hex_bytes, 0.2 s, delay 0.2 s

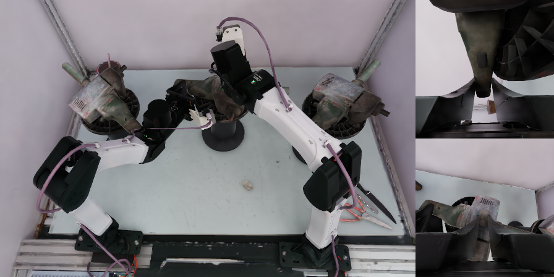R 50 652 615, 1 46 89, 99 -15 6, 24. L -98 729 632, 53 6 85, 11 98 -14, 39. Camera 967, -3 85 52, 100 4 0

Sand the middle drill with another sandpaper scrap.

7E87E77A482881781DFFF800800800800800800FFF
